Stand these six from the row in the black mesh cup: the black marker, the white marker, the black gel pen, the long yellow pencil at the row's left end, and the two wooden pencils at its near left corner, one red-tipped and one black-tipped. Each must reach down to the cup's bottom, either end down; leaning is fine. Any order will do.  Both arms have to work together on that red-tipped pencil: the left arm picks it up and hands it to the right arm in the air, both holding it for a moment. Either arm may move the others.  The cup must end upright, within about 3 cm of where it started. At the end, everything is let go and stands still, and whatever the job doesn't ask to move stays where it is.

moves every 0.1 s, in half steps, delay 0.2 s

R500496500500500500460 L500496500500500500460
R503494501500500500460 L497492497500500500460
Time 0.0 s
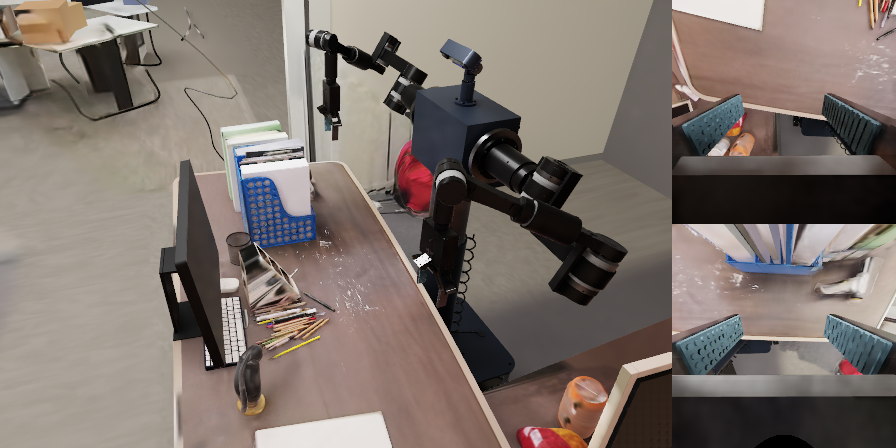C535 R493705690500600497468503595085 L561718483499600499460501592085

R503496501500500500463 L497496497500500500460
R504498498500498500482 L495498498499502503467
L495498498499502503486
R503500501500500500505 L497498497
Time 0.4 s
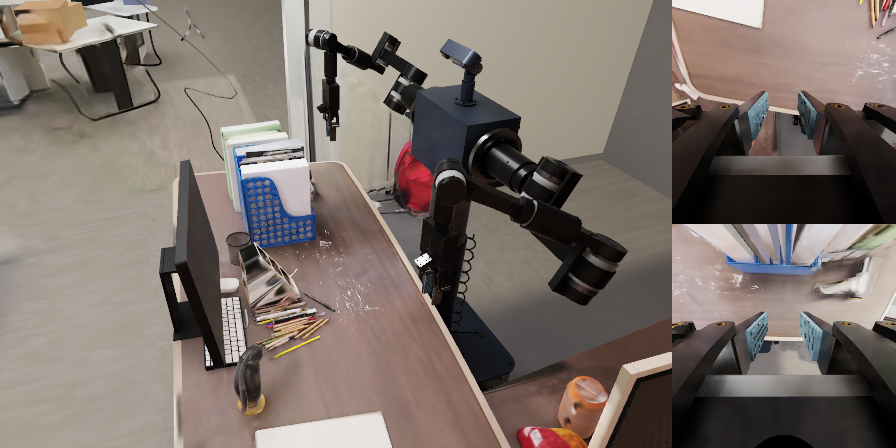C535 R492704691500600498469502595033 L561717483500600499460501592024

L497498497
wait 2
L493502499500498500500
L479508496497494499500
L461516495495492498500
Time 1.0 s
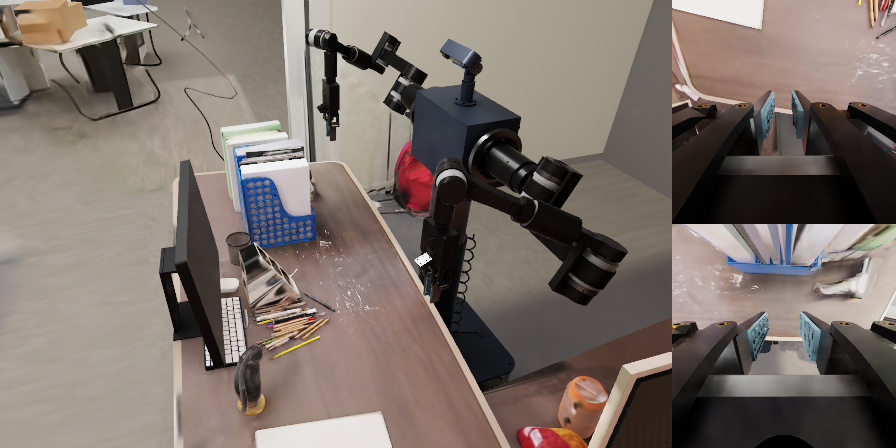C535 R492704691500600498468502595036 L561717483499600499460500592021

L444526496491488500500
L426536500489486500500
L411546507489486500500
L401558518490484502500
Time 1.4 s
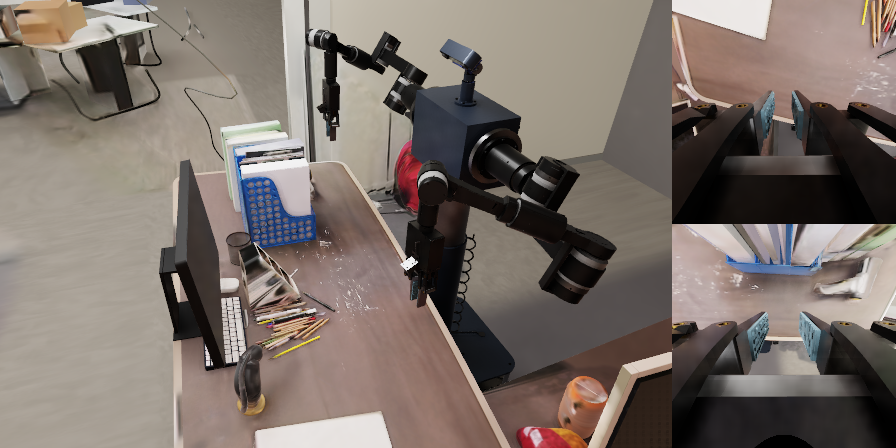C535 R492704691500600498468502595036 L549722482500600493451506587021

L395570534491484504500
L392580552492484506500
L393588569492486506500
L400596586494488507500
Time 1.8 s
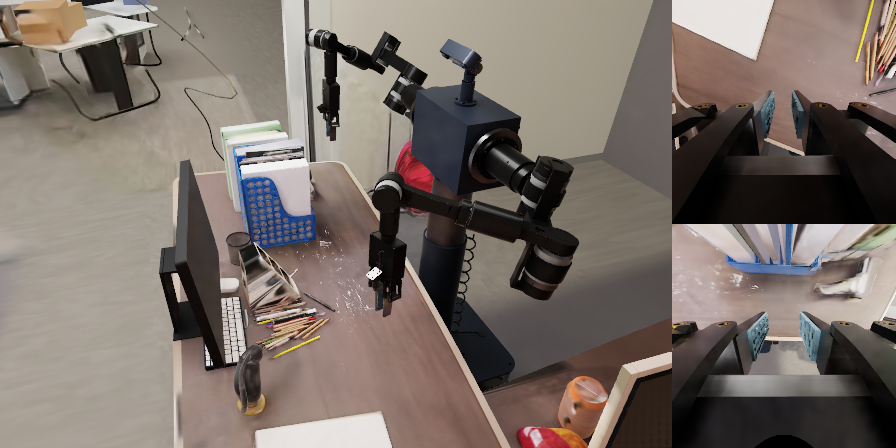C535 R492704691500600498468502595036 L526737488498599486439510578021

L409598601498488510500
L421596614498490510500
L435590620500492509500
L450580620504494509500
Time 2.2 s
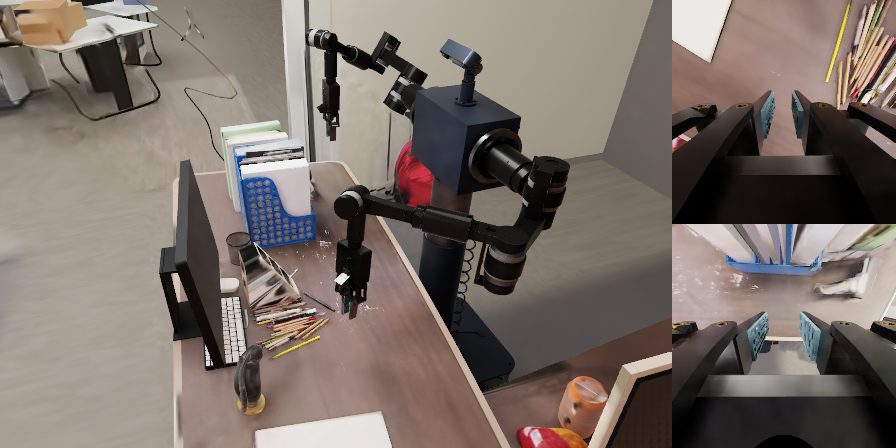C535 R492704691500600498468502595036 L506758508493598482430508571021

L463568610504496509500
L476554594502496505500
L486540572503498503500
L491522543503498503500
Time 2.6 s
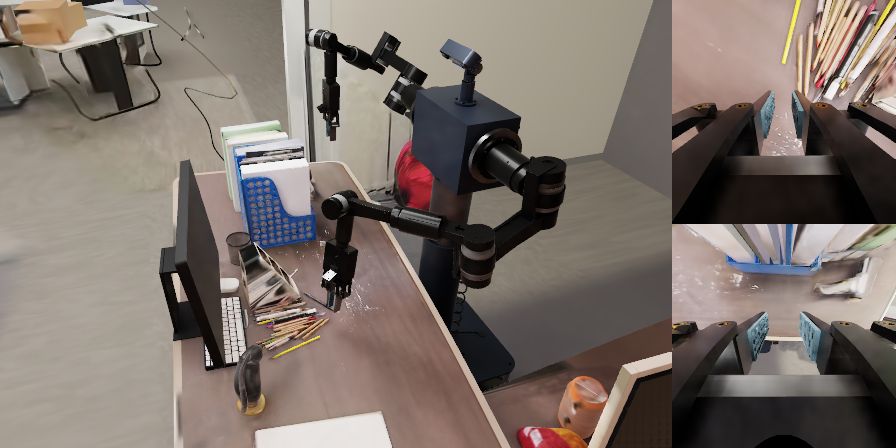C535 R492704691500600498468502595036 L497773531488598484426502567021

L497508517
hold
hold
hold
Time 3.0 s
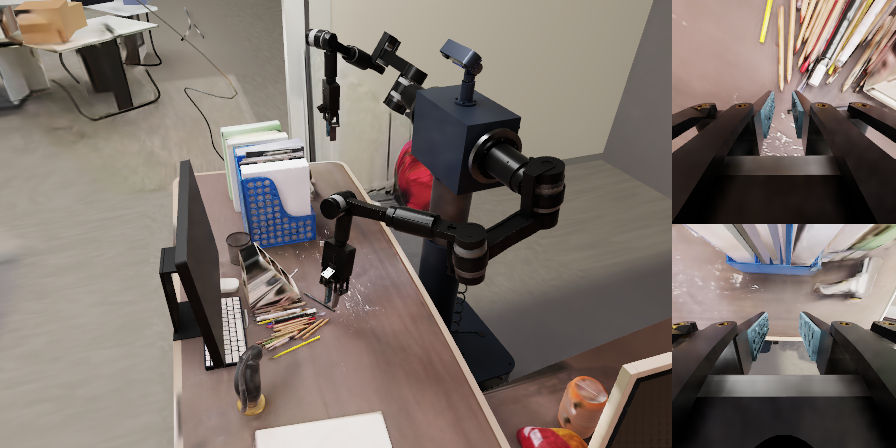C535 R492704691500600498468502595036 L496775536487598485425500566021

hold
R504498489 L498510496505500496500
R508496479 L499520492509500491500
R509496476 L499522492511500491500
R507496477 L499524494511500491500
R507496477 L499524494510500489500
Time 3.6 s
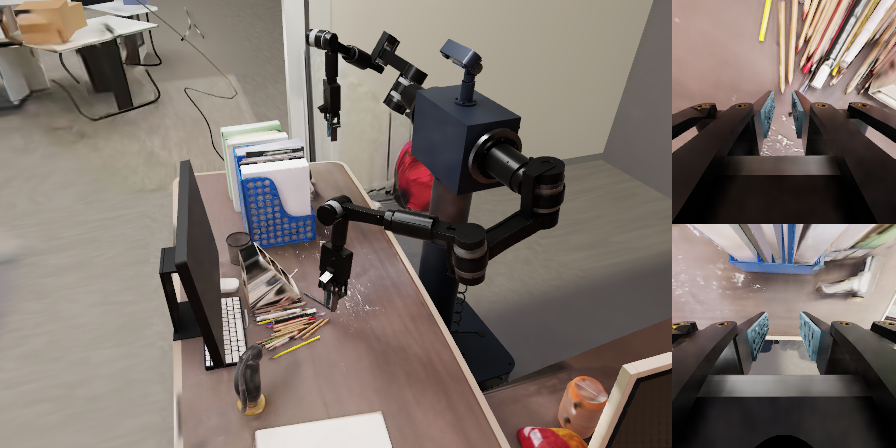C535 R494704688500600498469502595036 L495779535491599490425500567021

R509498476 L499522494512500488500
R509498476 L500520496507498495500
R507496477 L500520500
R510496478 L501518502
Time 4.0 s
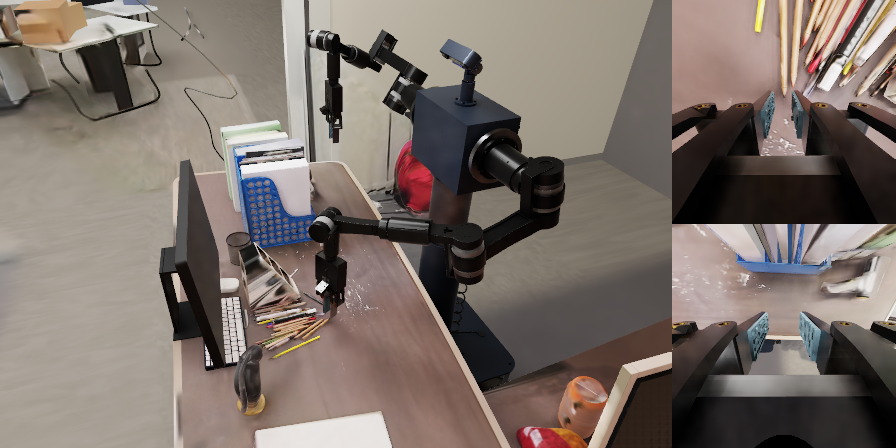C535 R496703683500600498469502595036 L495784533498600497425500566021

R510496478 L500516500
R507496477 L500512500
R507496477 L500510500
R509496476 L506506493500506500500
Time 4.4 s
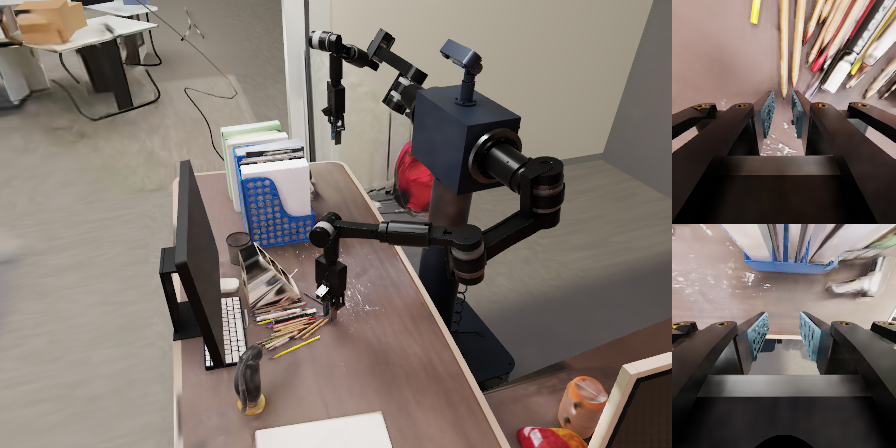C535 R498702678500600498468502595036 L495787534498600498425500566021

R509496476 L511502486500512500500
R509498476 L502500479500512500500
R509498476 L492500477500510500500
R507496477 L488500479500506500500
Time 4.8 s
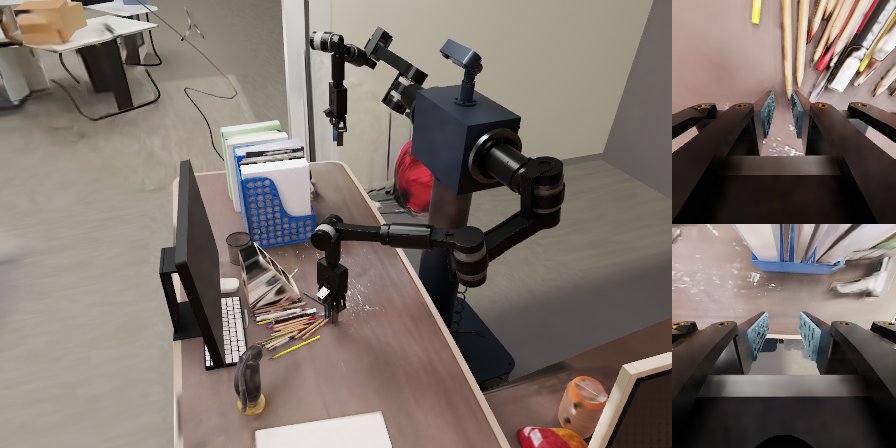C535 R500702673500600498468502595036 L496788532498600498430500572021

R507496477 L487500481500504500500
R509496476 L491502491500504500495
R510496478 L497506499502502499495
R507496477 L500504500500500500494
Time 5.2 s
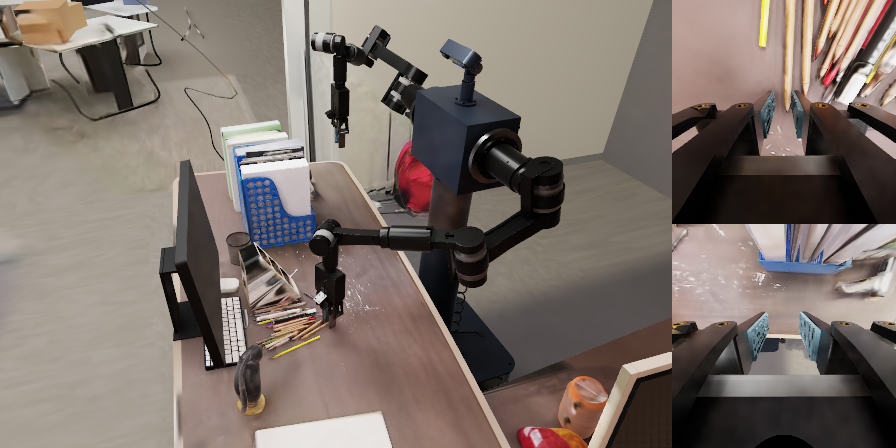C535 R502701668500600498468502595036 L494788527498600498433501574020

R507496477 L500500500500500500494
R509498476 L500500500500500500495
R509498476 L500500500500500500495
R509496476 L500500500500500500495
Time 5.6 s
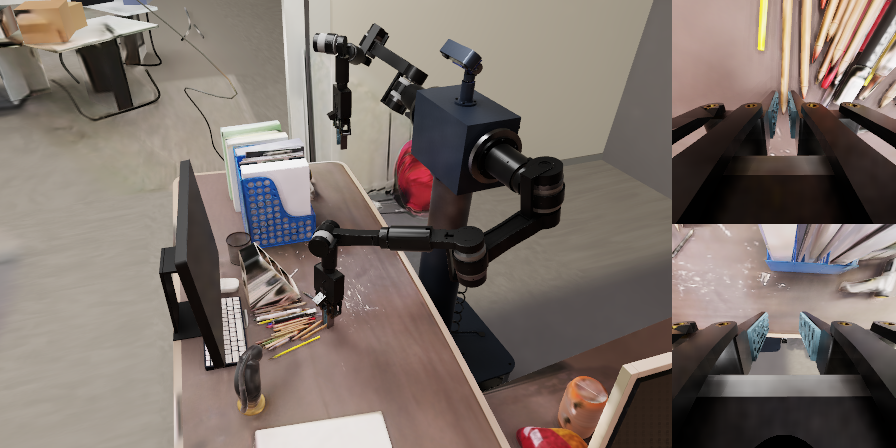C535 R503700663500600498468502595036 L494789527498600498433500574008

R509496476 L500500500500500500495
R508492479 L500488500500500500495
R507488482 L500478500500500500507
R507486482 L500476500
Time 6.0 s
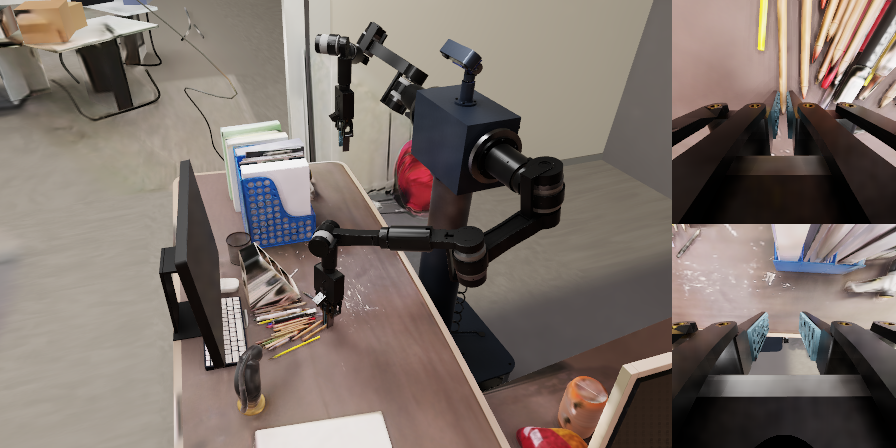C535 R505699658500600498468502595036 L494788528498600498433500574008

R506486480 L500474500
R508486479 L500474500492496506500
R509484481 L499474498484494514500
R507484482 L499474498480496515500
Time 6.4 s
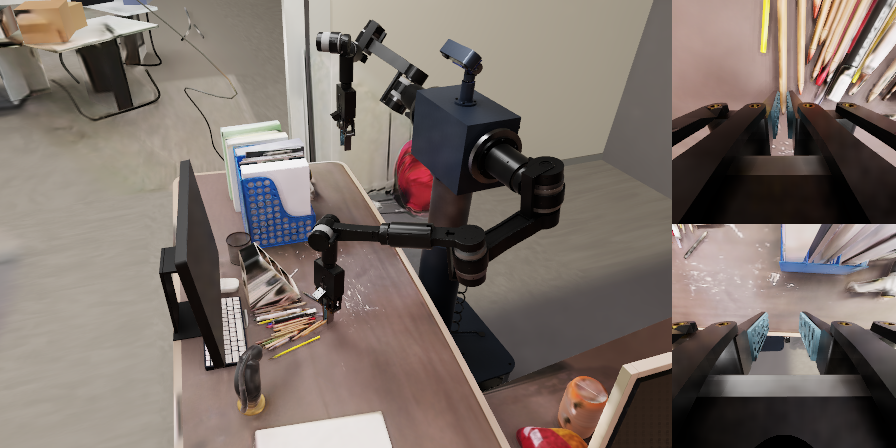C535 R507696654500600498468502595036 L494783528496600496432500573008

R506486480 L498474496480494515500
R508486479 L497474499482494514500
R509486481 L498474496480494515500
R504492489 L499486498489498509500
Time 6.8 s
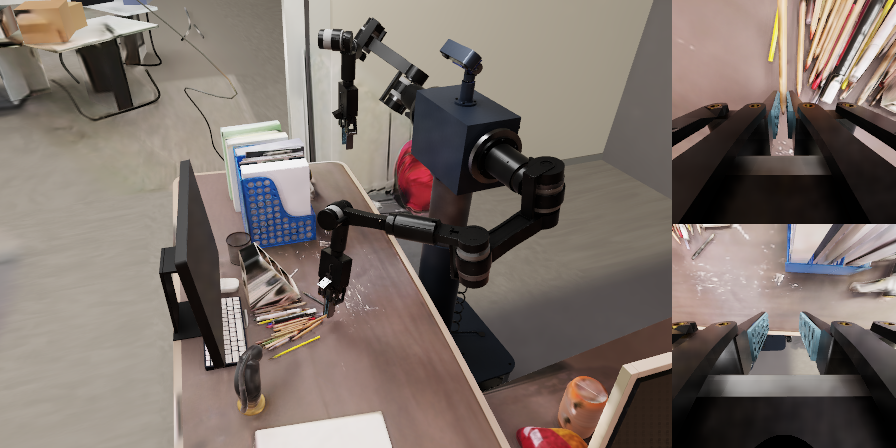C535 R508693649500600498468502595036 L494777528486597481428503569008

hold
hold
hold
hold
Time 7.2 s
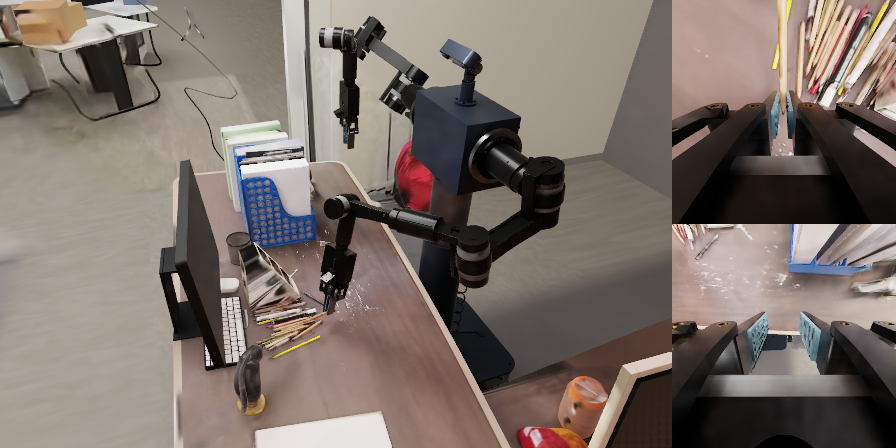C535 R509692648500600498468502595036 L494775527482595476427503568008

R480504478497506503500
R423518425490520511500
R365536367482534519500
R333550335480540524500
R333560335481536526500
R365556363482528523500
